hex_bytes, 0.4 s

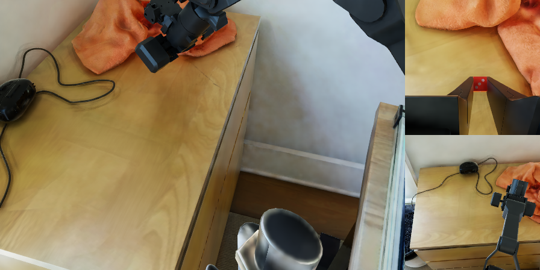R -86 453 673, -48 78 39, 63 0 78, 11. Camera 503, 0 73 69, 100 0 0

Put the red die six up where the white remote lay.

6955896EE8B07ED712FFF
